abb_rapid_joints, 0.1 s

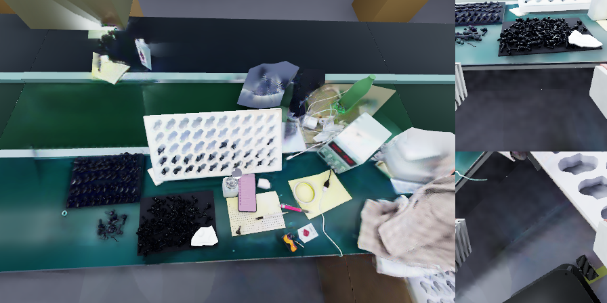R joints 110 -85 -58 -142 17 130 21, 361 -401 226, 58 1 -82, -52 -77 -37, 70. L joints -50 -88 105 -141 28 35 -20, 438 413 178, 93 2 -37, 1 -100 -3, 70. Torso joints 573. Base. Head 0 41. Camera 785 218 784, 38 -4 -93, 0 -100 5
T_ROB_R: MoveAbsJ [110.1,-84.7,-58.2,-141.6,16.8,130.4,20.5], vmax, fine, tool0;
T_ROB_R: g_MoveTo 70.0;
T_ROB_L: MoveAbsJ [-49.8,-88.2,104.8,-140.7,28.3,35.1,-19.6], vmax, fine, tool0;
T_ROB_L: g_MoveTo 70.0;
Set_torso [573.0];
Set_base [0.0,0.0,0.0];
Set_head [0.0,41.1];

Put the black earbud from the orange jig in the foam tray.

Set_base [9.3,3.8,0.0];
